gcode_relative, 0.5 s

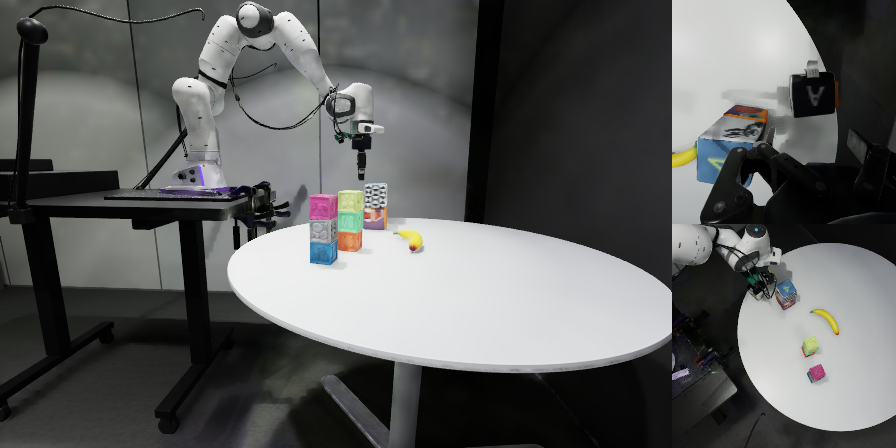R 605 15 168, 0 2 -100, 0 100 2, 84. Camera 582 -1221 245, -6 98 -20, 100 6 0

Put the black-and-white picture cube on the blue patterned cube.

G91 G1 X-6.8 Y9.7 Z-58.0 A0.2 B0.0 C2.5 S83.6
